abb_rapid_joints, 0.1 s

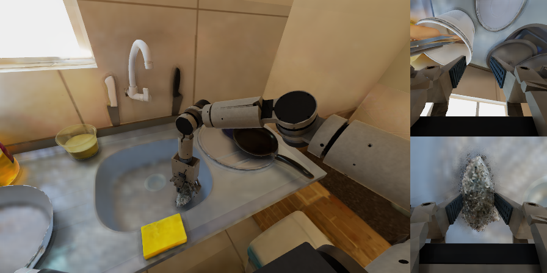R joints 8 103 138 33 -55 66 -92, 499 -134 -82, 0 0 -100, 74 67 0, 50. L joints -130 33 111 -66 57 -82 8, 413 778 289, 49 13 -86, -41 91 -9, 41. Base. Head -24 39. Camera 159 -20 484, 69 -35 -63, -39 -92 8
T_ROB_R: MoveAbsJ [8.2,103.4,137.7,33.1,-54.8,66.2,-92.1], vmax, fine, tool0;
T_ROB_R: g_MoveTo 49.9;
T_ROB_L: MoveAbsJ [-129.9,33.2,111.4,-65.6,57.1,-82.0,7.8], vmax, fine, tool0;
T_ROB_L: g_MoveTo 40.6;
Set_base [0.0,0.0,0.0];
Set_head [-24.1,39.0];

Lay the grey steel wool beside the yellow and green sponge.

T_ROB_R: MoveAbsJ [13.7,102.6,139.5,34.6,-53.2,70.6,-90.7], vmax, fine, tool0;
T_ROB_R: g_MoveTo 7.5;
T_ROB_L: g_MoveTo 42.1;
Set_head [-24.1,38.9];
